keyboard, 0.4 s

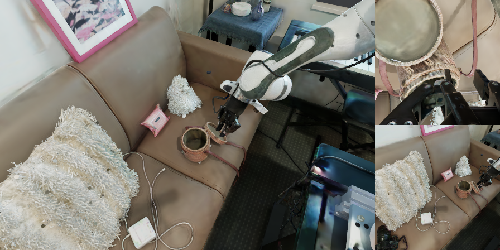R 140 702 487, -36 88 -31, 29 -22 -93, 36. Camera 862, 0 80 60, 100 0 0

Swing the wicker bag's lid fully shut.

> d36 f28 w18 i1 q9 j12
